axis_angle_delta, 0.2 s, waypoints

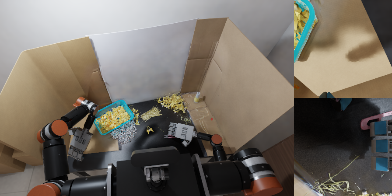R 367 -236 23, 26 -24 -94, -83 -55 -8, 52, tips -99 -58 140, -106 -122 140, -83 -143 138, -56 -159 135. L 397 482 142, 59 0 -81, -81 1 -59, 145, tips -104 35 147, -157 205 127, -127 221 126, -94 234 127. Camera -110 30 1285, 57 -4 -82, -10 -99 -2

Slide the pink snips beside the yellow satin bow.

right position: -0.8 5.1 -0.1; rotation: 0.01 -0.01 1.00 4.6; gripper: 5.7; thumb: 0.0 0.0 0.0; middle: 0.0 0.1 0.0; ring: 0.0 0.1 0.0
left gripper: 14.4; thumb: 0.0 0.0 0.0; middle: 0.0 0.0 0.0
